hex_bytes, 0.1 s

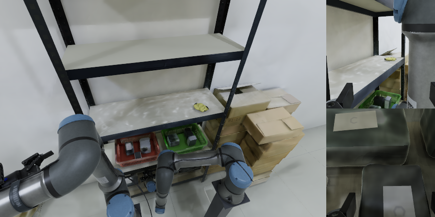R -143 1540 796, -20 70 68, 96 0 28, 87. L -420 580 364, 77 -7 64, 64 0 -77, 88. Camera 729, 0 65 76, 100 -1 0

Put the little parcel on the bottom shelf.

7DF7FF71E800800800000800800800800800800000
